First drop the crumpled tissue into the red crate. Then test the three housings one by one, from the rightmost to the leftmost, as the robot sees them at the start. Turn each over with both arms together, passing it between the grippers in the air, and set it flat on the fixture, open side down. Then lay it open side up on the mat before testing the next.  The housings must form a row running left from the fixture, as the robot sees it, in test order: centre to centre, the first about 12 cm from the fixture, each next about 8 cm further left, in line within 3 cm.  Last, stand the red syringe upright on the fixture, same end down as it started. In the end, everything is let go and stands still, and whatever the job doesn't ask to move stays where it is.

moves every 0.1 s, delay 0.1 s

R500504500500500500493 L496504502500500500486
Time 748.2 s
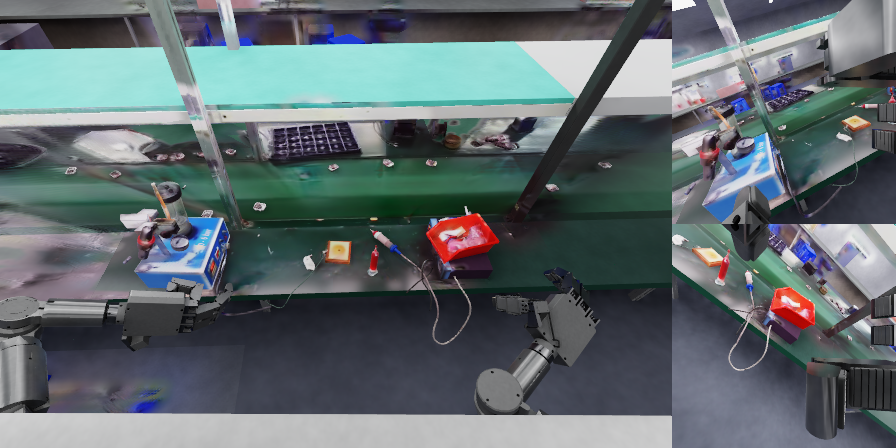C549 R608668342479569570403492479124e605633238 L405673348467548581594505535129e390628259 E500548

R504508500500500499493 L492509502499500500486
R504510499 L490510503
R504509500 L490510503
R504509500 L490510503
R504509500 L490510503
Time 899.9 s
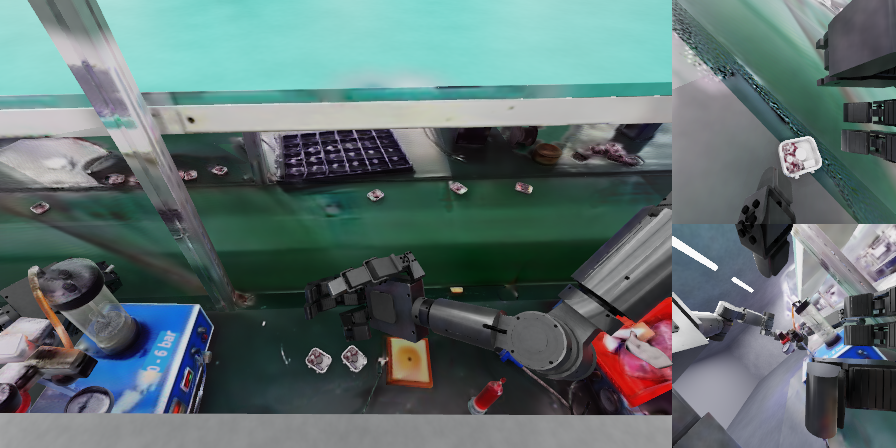C548 R496615312410464475540409486073e605555311 L352675341480598506516497599070e339589251 E500548

hold
L498502501
L497503501
L498503501
L498503502
L498503502
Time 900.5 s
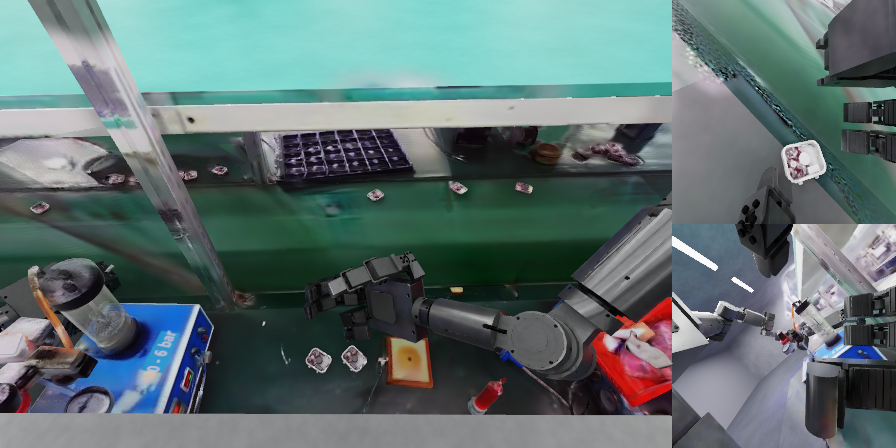C548 R496615312410464475540409486073e605555311 L350676341480598506515497599070e339590251 E500548

L498501501
L499502500e500497505
L500503500e501498506
L501503499
L501502501
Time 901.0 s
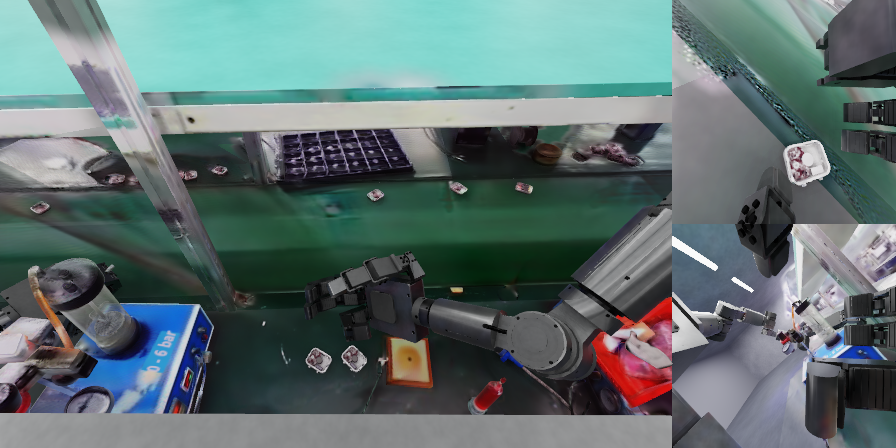C548 R496615312410464475540409486073e605555311 L350677341480598506516497599070e340591253 E500548

L500502500
L500502500
L500503500
L500503500
L500502500
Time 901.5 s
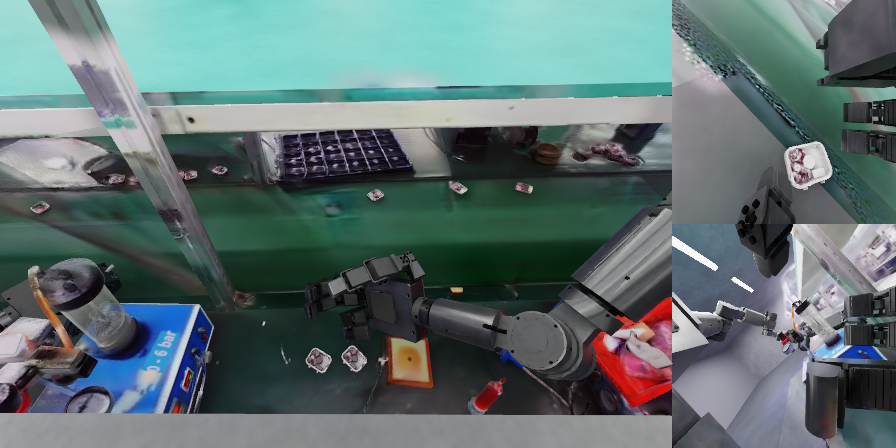C548 R496615312410464475540409486073e605555311 L350678342480598506515497599070e341592254 E500548

L501502500
L500502500
L500503500e501498505
L500502500e500498505
hold
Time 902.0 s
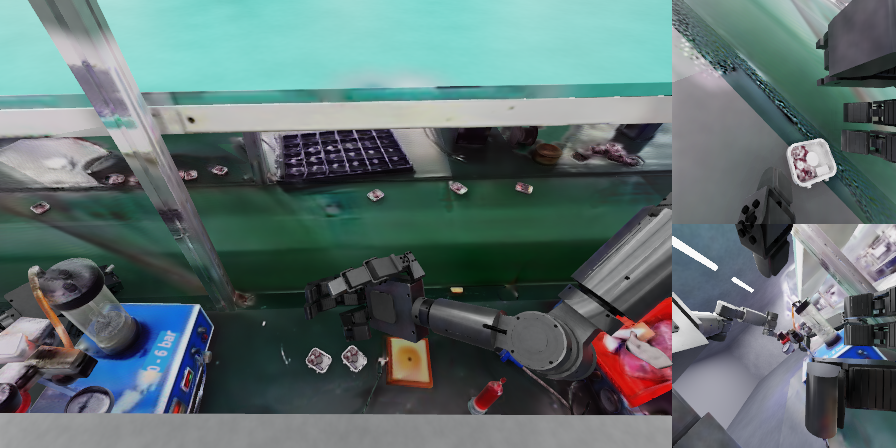C548 R496615312410464475540409486073e605555311 L350680341480598506516498599070e343593255 E500548

hold
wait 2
L501506500
L501511500
L501509499500499500500
L501505499500499500495
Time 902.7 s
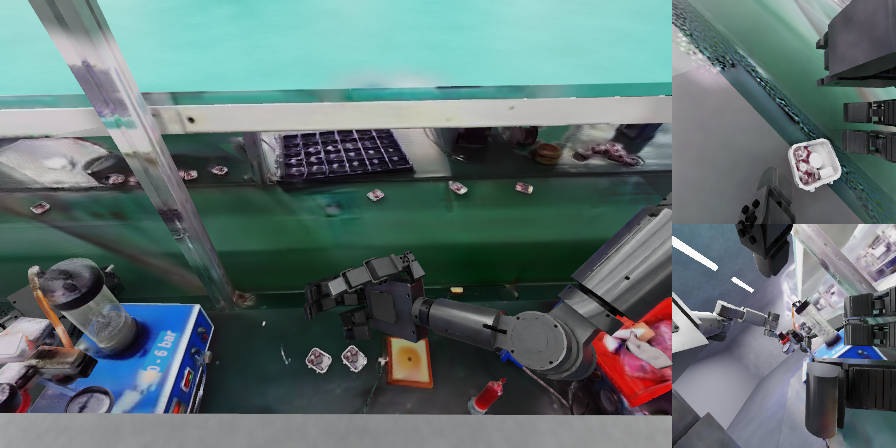C548 R496615312410464475540409486073e605555311 L350682342480598506515497599070e345596257 E500548

L500504500500500500495
L500504500500500500494
L500504500500500500494
L500503500500500500478
L501501500500500500477
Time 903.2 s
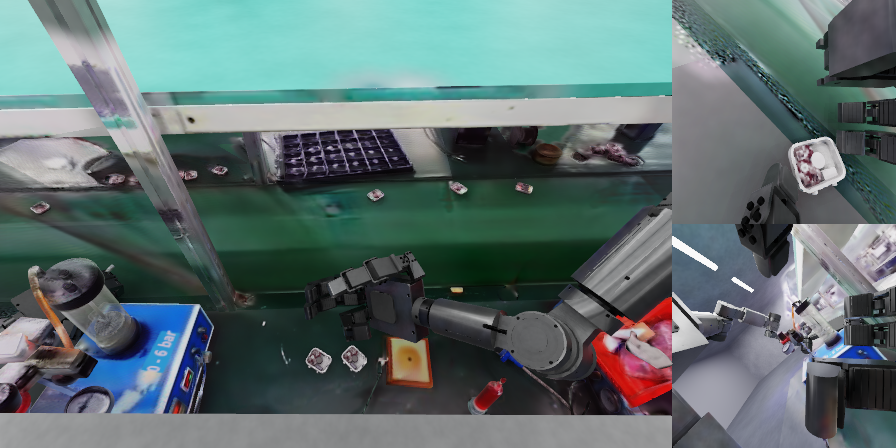C548 R496615312410464475540409486073e605555311 L350684342480598506515497599040e346598257 E500548

hold
hold
L499499500500500500505
L500497500
L500492500
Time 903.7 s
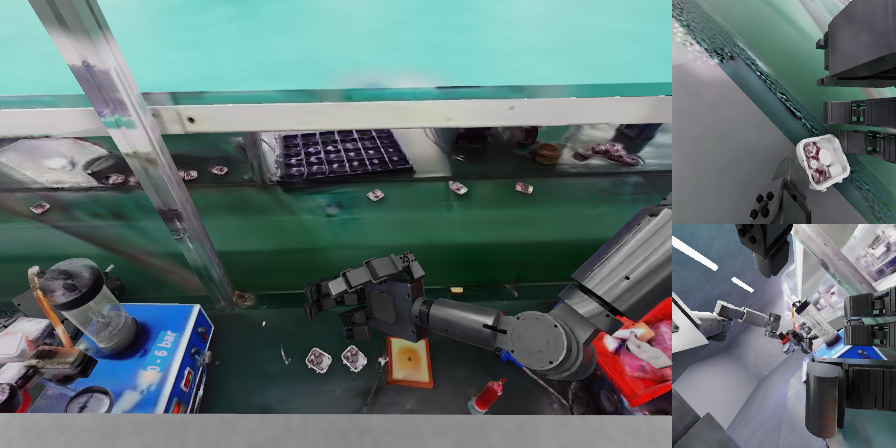C548 R496615312410464475540409486073e605555311 L351683342480598506515497599037e345596257 E500548

L499488500
L499486500e488481499
L500486500e489481499
L500487499
L499487500
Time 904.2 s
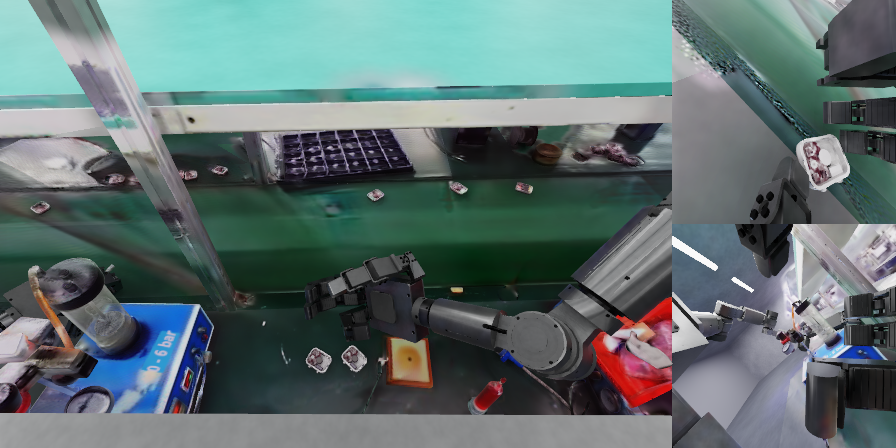C548 R496615312410464475540409486073e605555311 L351677341480598506515497599037e341590256 E500548

L499492500
L500498500
hold
hold
hold
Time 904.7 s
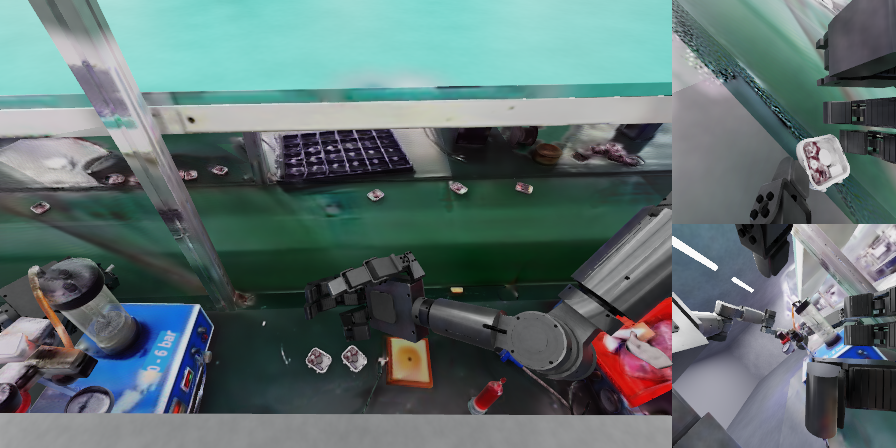C548 R496615312410464475540409486073e605555311 L351675341480598506515497599037e338585254 E500548

L498496501500501501500e498496500
L494484502502502502500e494488498
L488468502505504504500e489477495
L483453500507506506500e486467491
L481441497508507507500e484458486
L480431491509507508500e485450481
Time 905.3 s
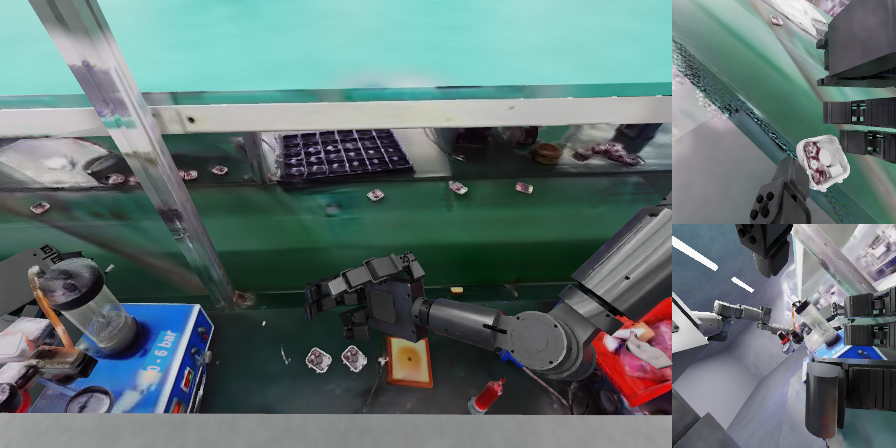C548 R496615312410464475540409486073e605555311 L344655342473595517524489597037e334572250 E500548

L481425483510507508500e489446474
L483421475511507508500e493444466
L488420467511506508500e500443459
L492422461510504507500e507445452
L499426456510503506500e514451447
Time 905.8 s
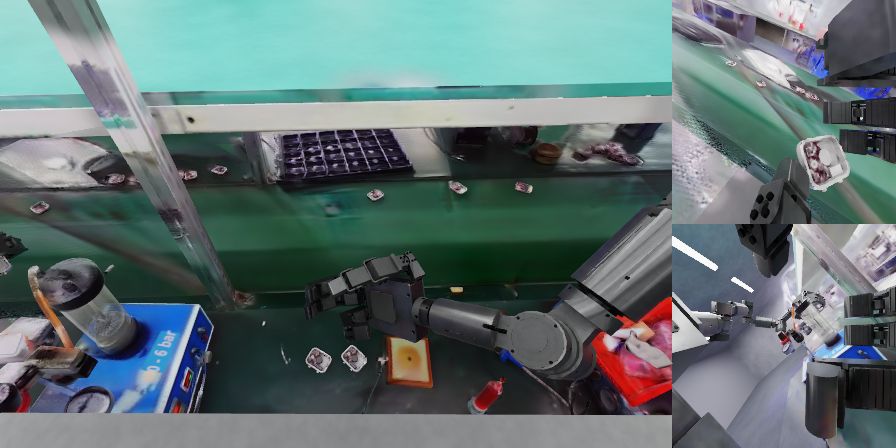C548 R496615312410464475540409486073e605555311 L337613327463585538538476589037e332544232 E500549

L504431453511501505500e520457445
L512439453511500503500e526465446
L516446455510500502500e529473448
L518454460510500501500e530482454
L517461466510499501500e529487460
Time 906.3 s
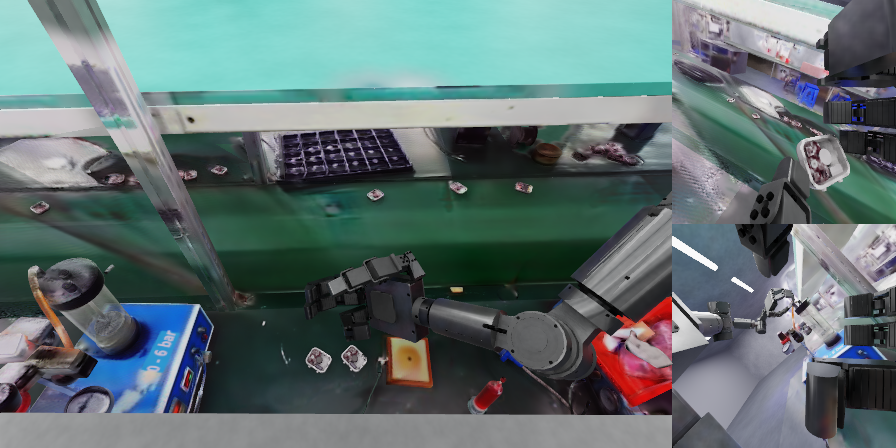C548 R496615312410464475540409486073e605555311 L344582303460573555541461582037e343526206 E500549

L516470473508498500500e526492467
L513479480506499500500e521496476
L508488489504499500500e512498487
L502496496e505499495
hold
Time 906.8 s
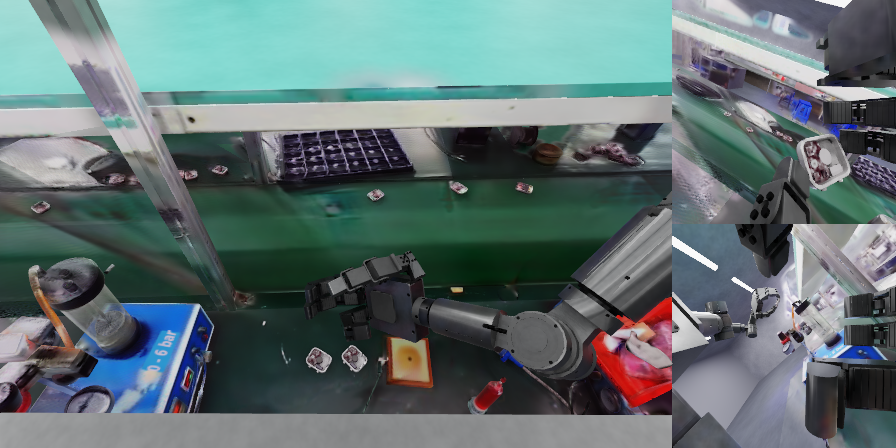C548 R496615312410464475540409486073e605555311 L350572294459568561540453579037e352523194 E500549

hold
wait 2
L504502502499502500500e498499503
L515506507499505498500e492498512
L528512512499509496500e485498523
L542519515498513493500e478500533
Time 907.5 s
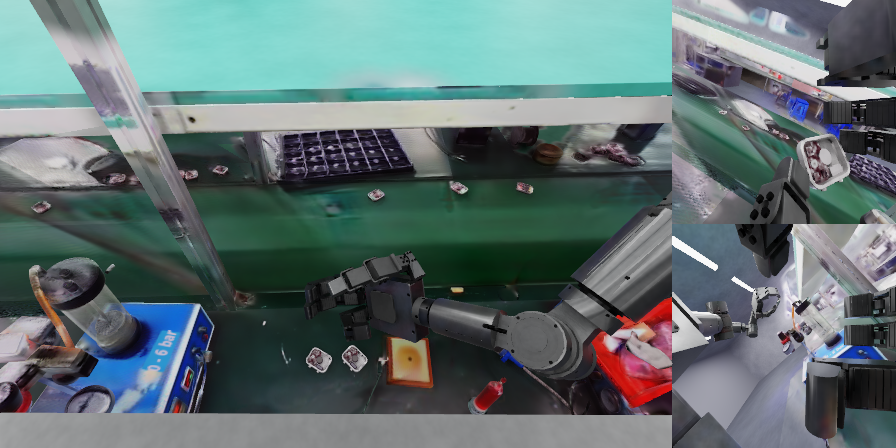C548 R496615312410464475540409486073e605555311 L354574296463569563543453577037e350523198 E500549

L554524514497515489500e474504543
L562526510497515486500e472510550
L568526505496515482500e472520554
L570524498495513477500e473531555
L568520492494509474500e477542554
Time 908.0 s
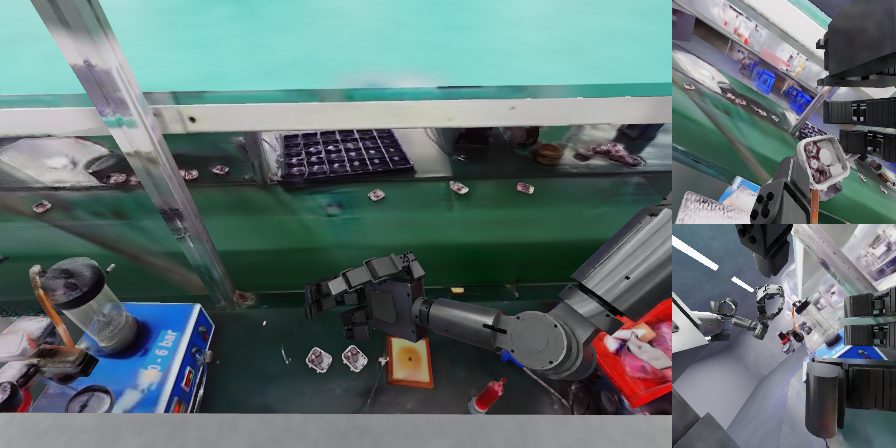C548 R496615312410464475540409486073e605555311 L386586301499576565550444566037e337530221 E500549

L563513489493505472500e482552547
L555509486491501471500e488560538
L544504487489496471500e495564526
L533502490488492472500e501565515
L523501493487490475500e506561504
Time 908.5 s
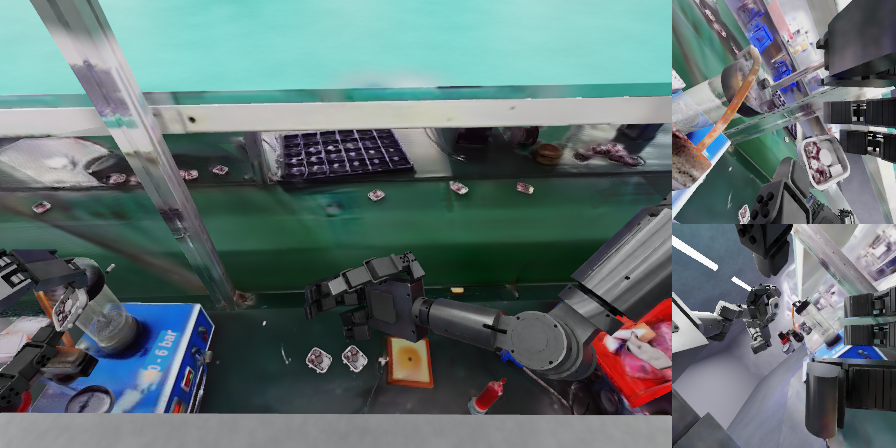C548 R496615312410464475540409486073e605555311 L417591295543572554513435575037e331560241 E500548

L514502494486489478500e509554496
L507503496487488483500e511546491
L504504498488490486500e511536488
L501505498490493490500e509526489
L500503499495495495500e505514494
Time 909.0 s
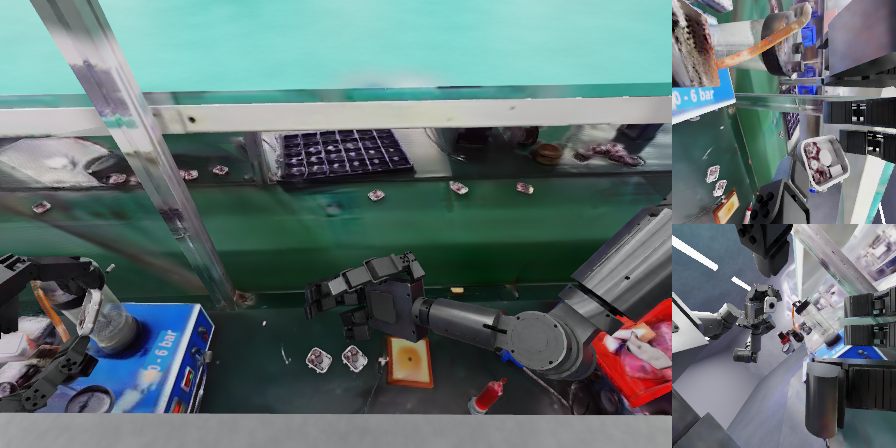C548 R496615312410464475540409486073e605555311 L421592293555568548480455587037e335583240 E500548

L500501500498498498500e503507497
hold
hold
hold
hold
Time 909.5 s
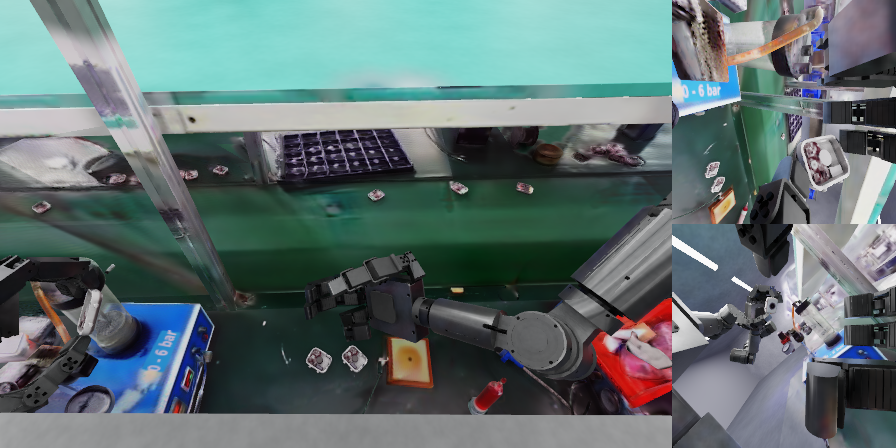C548 R496615312410464475540409486073e605555311 L421592293555568548477457587037e336587238 E500548

L504501499501501499500e502504499
L515503498502503498500e507514497
L529506498503506496500e513525494
L541508498503508494500e520535490
L549510500503508494500e529542487
L555511504503508495500e537545485
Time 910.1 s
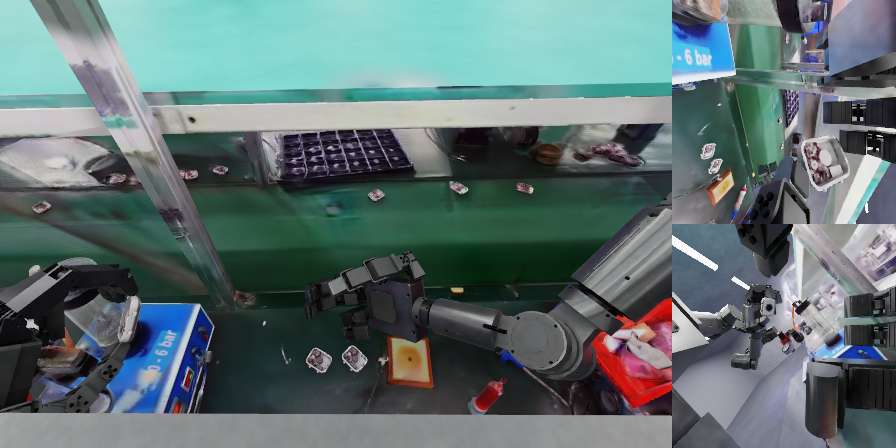C548 R496615312410464475540409486073e605555311 L436595293564562545483454587037e344599235 E500548

L559511509502507495500e545545483
L557512516500505495500e552542482
L554513523498503496500e556537481
L549514528495502497500e558530482
L542515530492501497500e557522485
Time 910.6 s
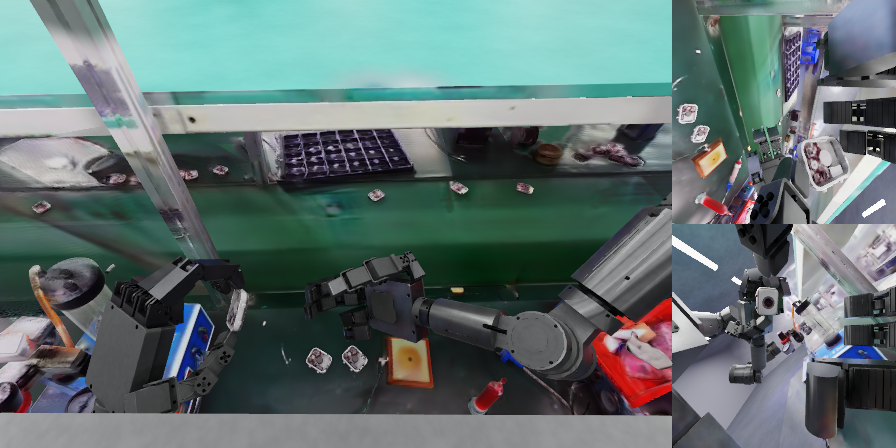C548 R496615312410464475540409486073e605555311 L469602302574556536489457590037e372621226 E500548

L535515530491500497500e553516488
L526513526492499497500e545510490
L518510520493499497500e534505493
L510507512496500498500e520502497
L503503505e507501499
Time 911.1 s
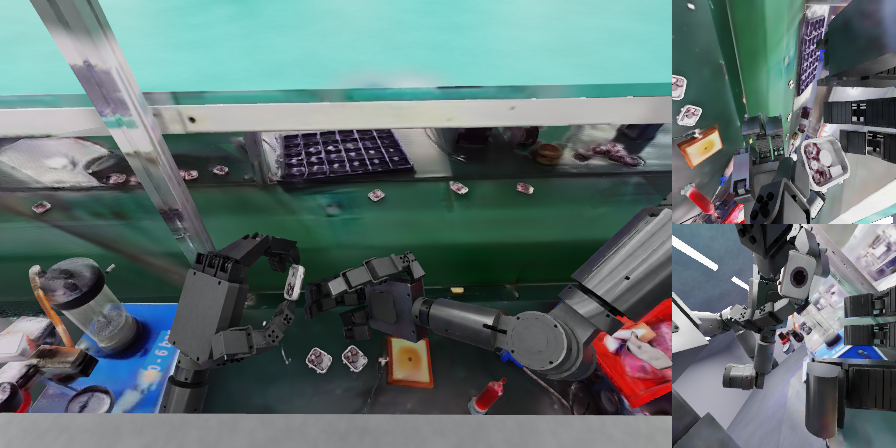C548 R496615312410464475540409486073e605555311 L481609314577557529487470594037e392627221 E500548

L501500501
hold
hold
hold
R499503501500500500492 L501504500
R499504502501499500492 L502508500
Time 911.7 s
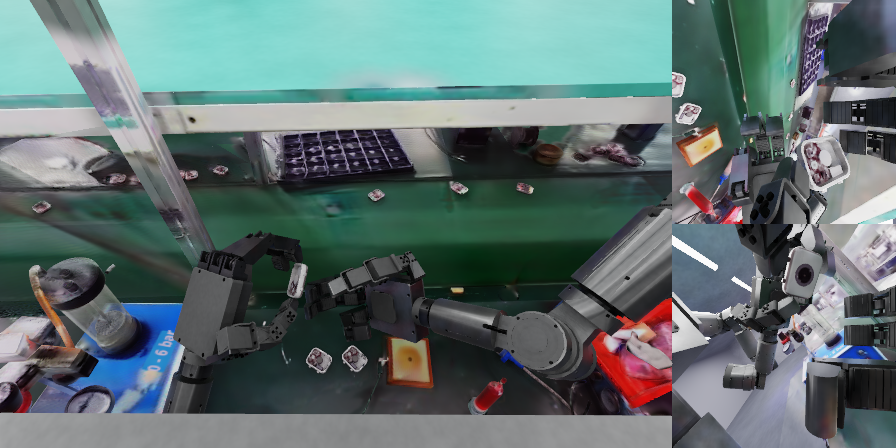C548 R496616313410464475540409486070e605556311 L482610315577557529487470595037e394627221 E500548

R500504503 L503508500
R499504503501499500500 L503506500
R499504502 L502506500
R499503502501499501500 L502505501
R500503502 L502504501
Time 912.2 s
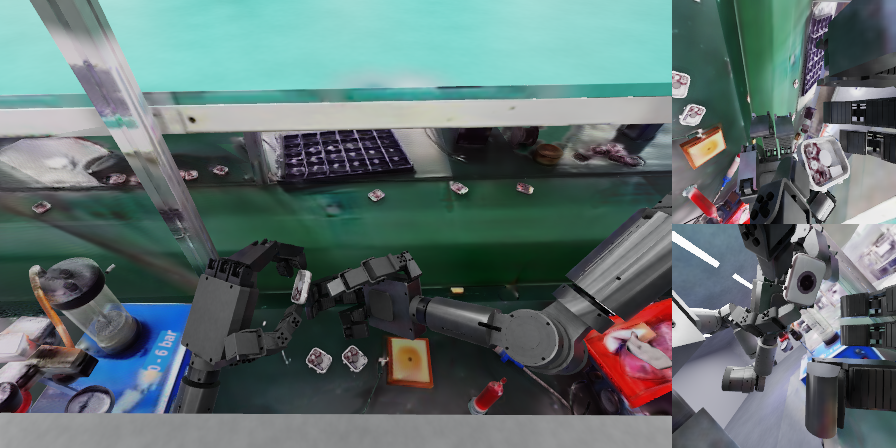C548 R495618314411464472541410485065e605557311 L483614315577557529487471595037e395628221 E500548

R500503501501500500500 L501504500
R499503501 L501504500
R500502502 L502504500
R500502501501499500500 L501503500
R499500500
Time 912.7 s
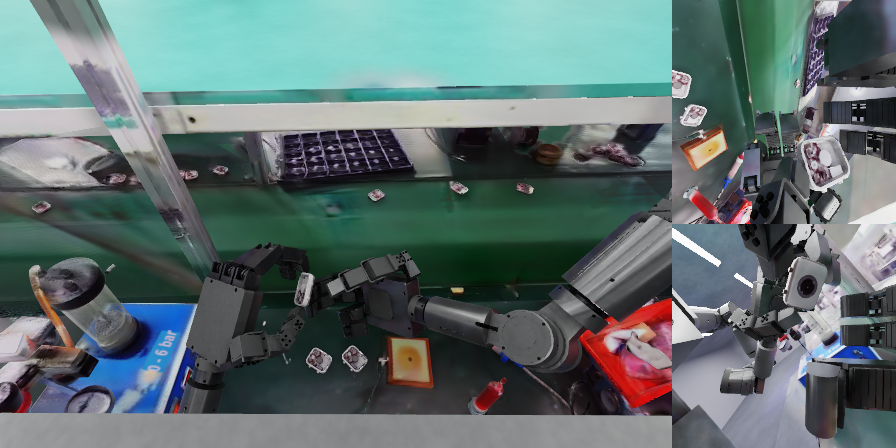C548 R495619315411465471541410484065e605558311 L484616315577557529487471595037e395628222 E500548

R498499500
R497499500
R497499499
R498499500
R498499500
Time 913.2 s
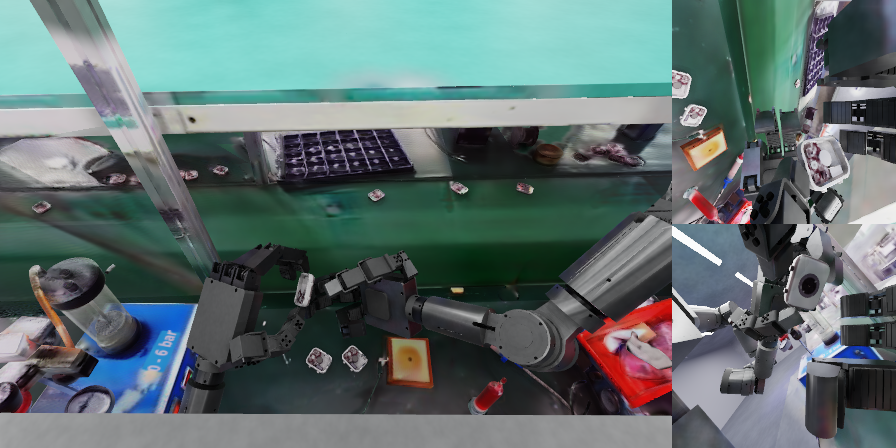C548 R494619314411464471541410484065e604558311 L484616315577557529487470595037e395628222 E500548

R498499500
R498499500
R498499500
R498499500
R498499500
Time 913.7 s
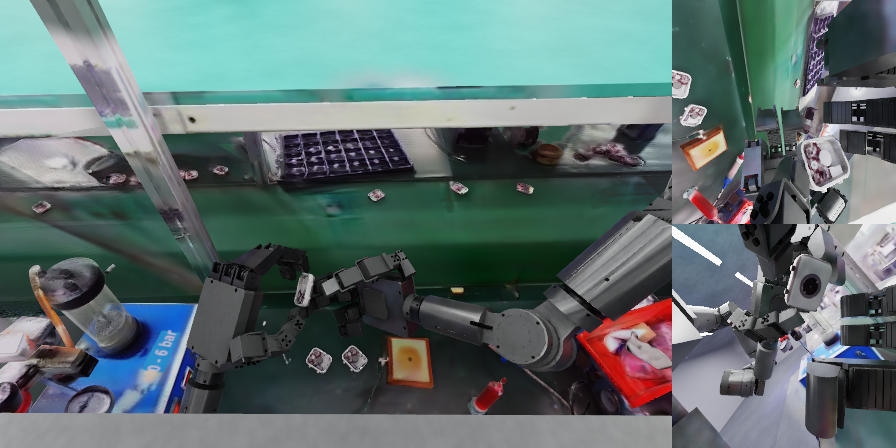C548 R493618314411464471541410484065e604558311 L484616315577557529487470595037e395628222 E500548

R498499500
R499499500
R499499500
hold
hold
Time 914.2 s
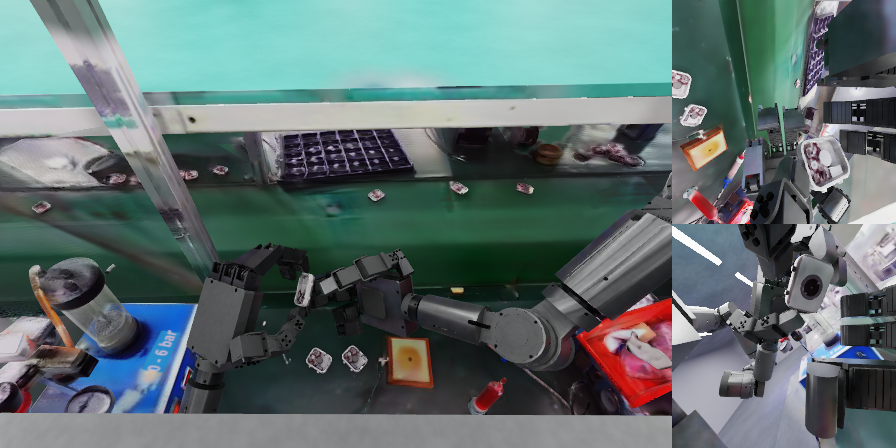C548 R492617314411464471541410484065e602558311 L484616315577557529487470595037e395628222 E500548

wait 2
R495499499
R490497498
R491497498
R492496498
R492495499
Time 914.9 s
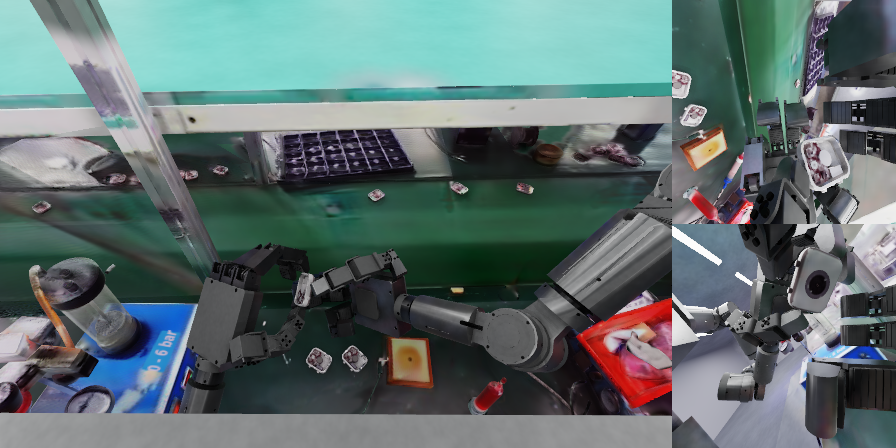C548 R489616314411465471541410484065e600557311 L484616315577557529487470595037e395628222 E500548

R495497500
R498499500500500501460
R499500500500500501460
hold
hold
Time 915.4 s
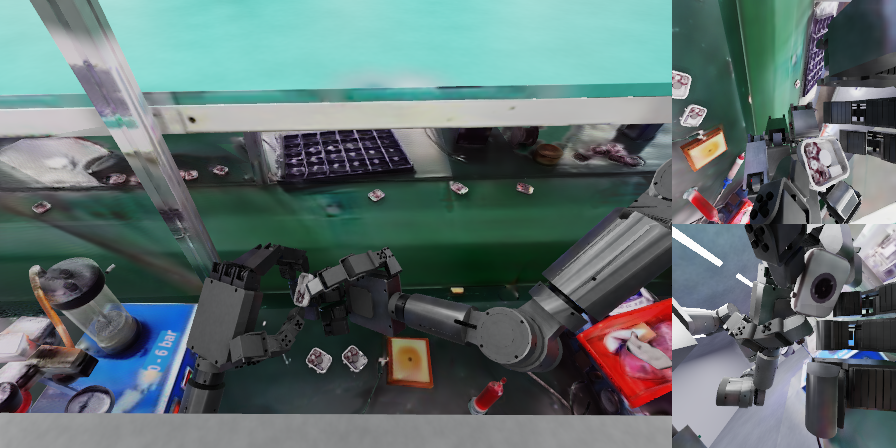C548 R487615314411464471542411484029e598557311 L484616315577557529486470595037e395628222 E500548

hold
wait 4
L500500500500500500540
L500500500500500500540
L500500500500500500516
L500500500500500500506
